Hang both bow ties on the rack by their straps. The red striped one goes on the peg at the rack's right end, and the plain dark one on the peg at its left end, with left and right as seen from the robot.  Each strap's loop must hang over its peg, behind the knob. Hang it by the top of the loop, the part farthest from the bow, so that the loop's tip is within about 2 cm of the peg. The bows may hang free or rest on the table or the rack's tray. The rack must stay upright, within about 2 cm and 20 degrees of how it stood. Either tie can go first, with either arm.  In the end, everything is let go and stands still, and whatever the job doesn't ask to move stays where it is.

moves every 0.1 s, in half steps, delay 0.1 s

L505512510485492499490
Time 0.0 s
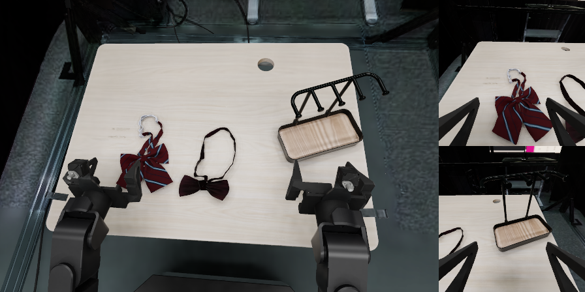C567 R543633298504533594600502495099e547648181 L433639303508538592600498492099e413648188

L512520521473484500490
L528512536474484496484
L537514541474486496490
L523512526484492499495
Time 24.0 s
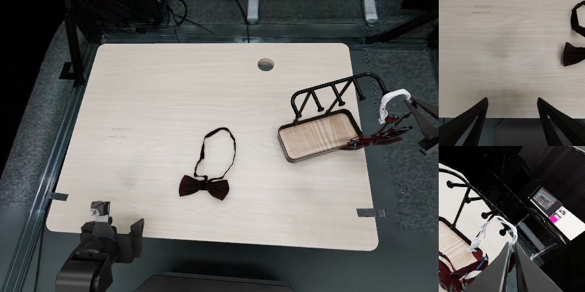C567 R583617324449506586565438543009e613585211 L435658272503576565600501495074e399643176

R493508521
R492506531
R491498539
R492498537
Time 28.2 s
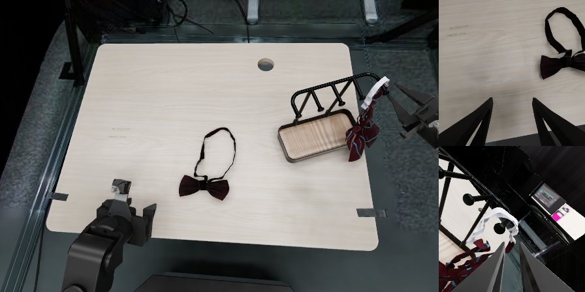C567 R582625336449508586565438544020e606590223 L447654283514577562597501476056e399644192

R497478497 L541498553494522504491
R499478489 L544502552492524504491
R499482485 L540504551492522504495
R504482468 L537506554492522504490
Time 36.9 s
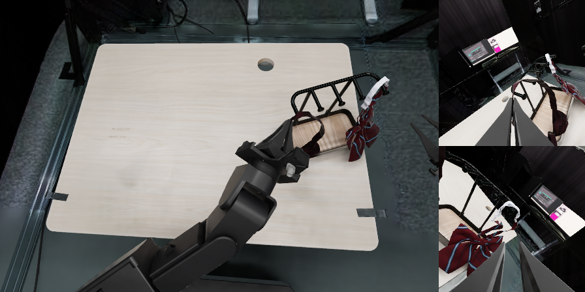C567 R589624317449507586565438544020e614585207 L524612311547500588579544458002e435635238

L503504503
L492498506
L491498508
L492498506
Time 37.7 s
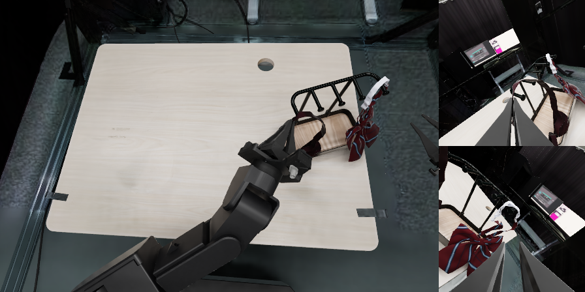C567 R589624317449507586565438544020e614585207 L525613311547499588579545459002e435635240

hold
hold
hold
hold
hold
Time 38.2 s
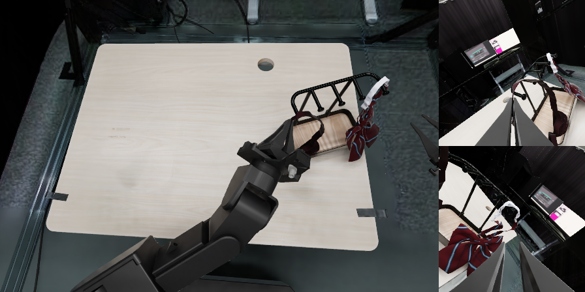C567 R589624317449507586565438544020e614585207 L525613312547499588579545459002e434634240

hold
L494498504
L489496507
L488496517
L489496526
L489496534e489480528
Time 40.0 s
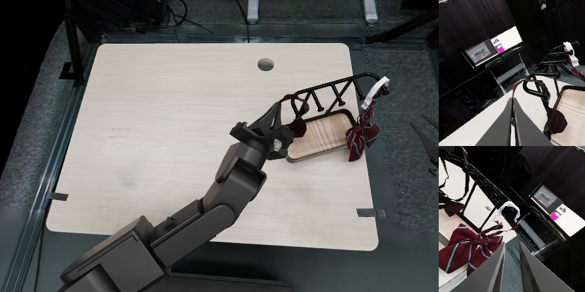C567 R589624317449506586565438544020e614585207 L521619325546497589579546460002e432629247

L520526492
L524524491
L523520488e513496504
L521516488494502498498e511496504
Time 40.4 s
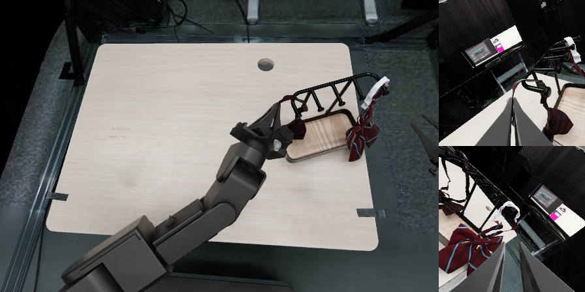C567 R589624317449506586565438544020e614585207 L521622325546497589579546460002e432629247

L518512491
L509510497
L509510497
L510510495
L510508495
L510508495
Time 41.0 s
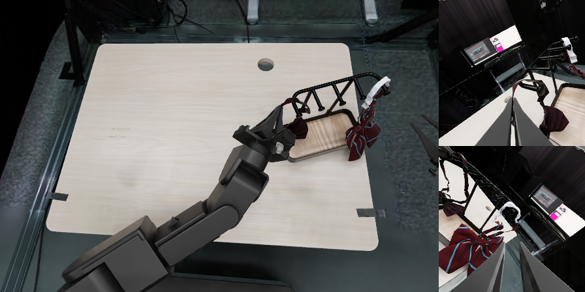C567 R589624317449506586565438544020e614585207 L523622325546498589579545460002e433629248

L508508496
L503506497
L503504499
hold
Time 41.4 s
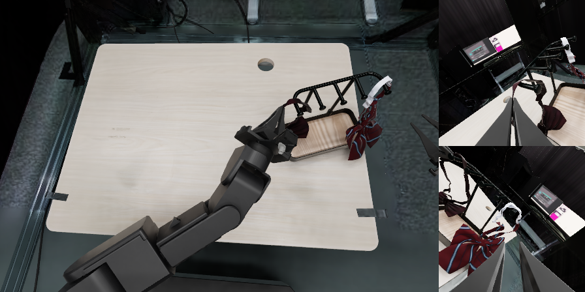C567 R589624317449506586565438544020e614585207 L524623324547498588579545459002e433629248

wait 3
L500506500500500500514
L502510501
L499508502500500500505
L498492499501500498495
L499484497503500497504
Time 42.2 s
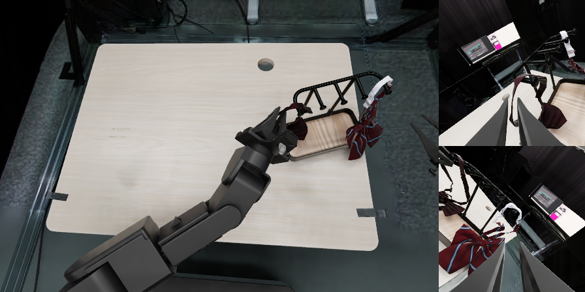C567 R589624317449506586565438544020e614585207 L524626325547500588578546458011e434629248

L497482497504500495506
L495482484e488498505
L494484473e485500499
L493480449506502500500
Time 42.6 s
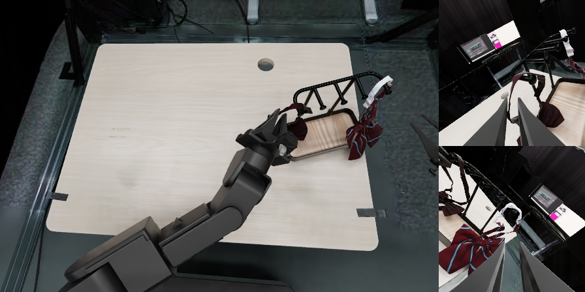C567 R589624317449506586565438544020e614585207 L525627323547501588579545458015e434629247

L481480443505500497500
L484488440504502495500
L485488449
L483482461505500497500
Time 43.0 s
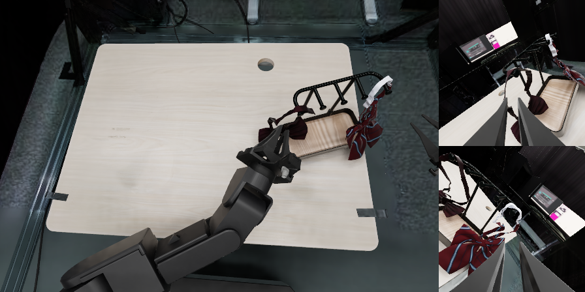C567 R589624317449506586565438544020e614585207 L524627314547502588578545457015e431631244

L483480467506500496500
L484484472505500497500
L485488476
L483484480505500497500
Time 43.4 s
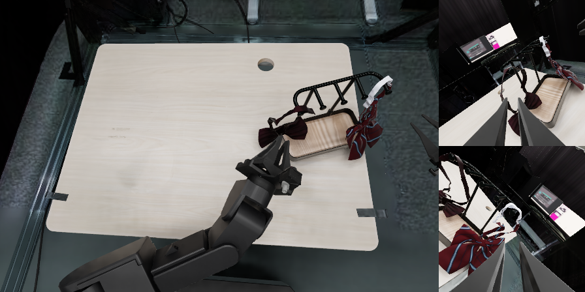C567 R589624317449506586565438544020e614585207 L524626308548502588578545457015e430633242

L483486482505498497500
L483486480
L486488479
L486486485
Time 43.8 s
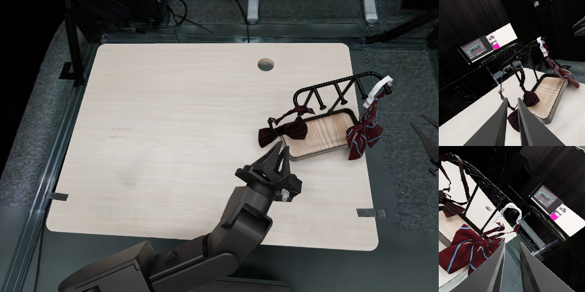C567 R589624317449506586565438544020e614585207 L523626305547501588578546457015e429634241

L484488493
L484486497
L484486497
L484486497
L485486495
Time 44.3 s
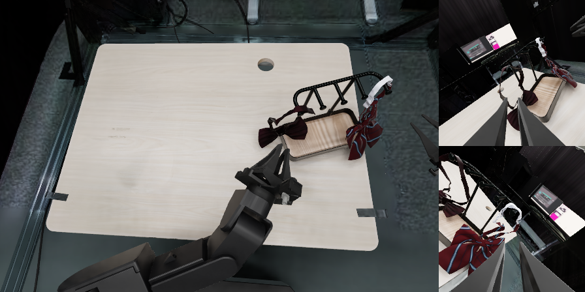C567 R589624317449506586565438544020e614585207 L523626304547501588578546457015e429635240

L488492498
L494494500
L496496501
hold
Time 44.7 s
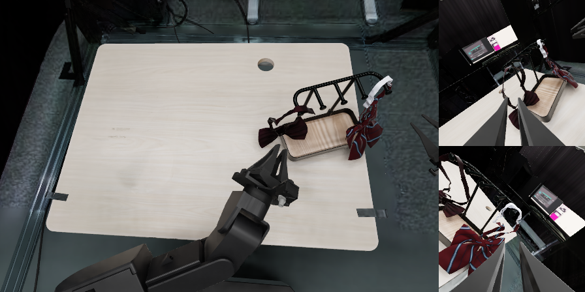C567 R589624317449506586565438544020e614585207 L522625303547500588578546458015e428635240

hold
hold
hold
hold
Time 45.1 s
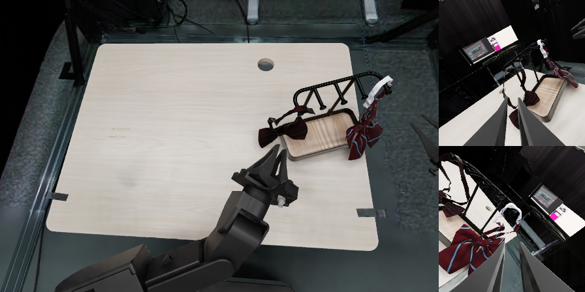C567 R589624317449506586565438544020e614585207 L522625303547500588578546458015e427635240

hold
hold
hold
hold
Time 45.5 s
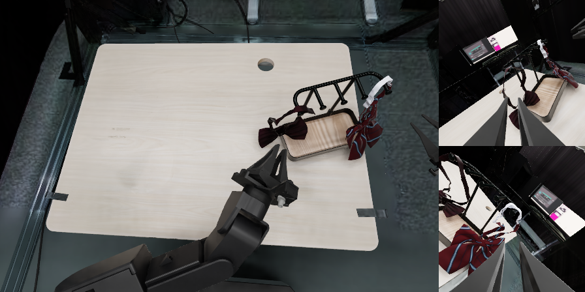C567 R589624317449506586565438544020e614585207 L522625303547499588579546458015e427635240

hold
hold
hold
hold
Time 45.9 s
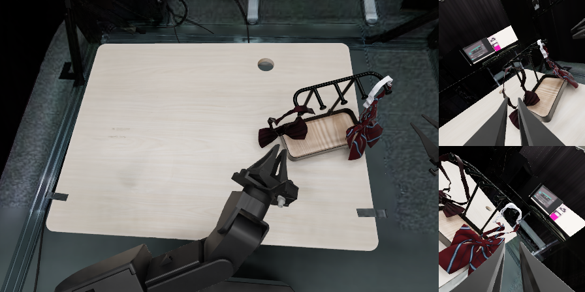C567 R589624317449506586565438544020e614585207 L522625303547499588579546458015e427635240

done
